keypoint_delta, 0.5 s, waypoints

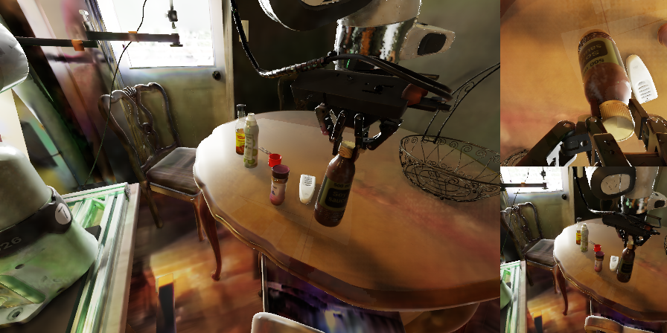R 195 186 339, 18 97 17, -70 1 71, 34. Camera 414, 1 55 83, 100 -1 0

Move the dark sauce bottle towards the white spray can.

R492477498476501523523501476
